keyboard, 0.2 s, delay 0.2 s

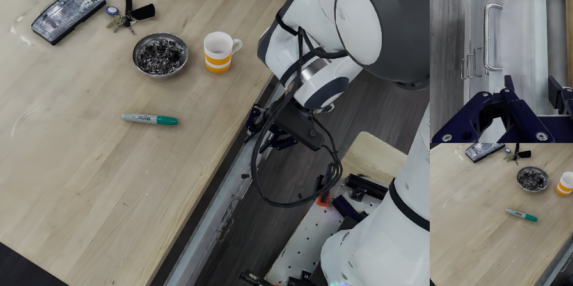R 102 864 442, -51 84 -20, -81 -39 44, 42. Camera 819, 0 89 46, 100 0 0

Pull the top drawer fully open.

> d22 r3 s10 k2 l5 x1
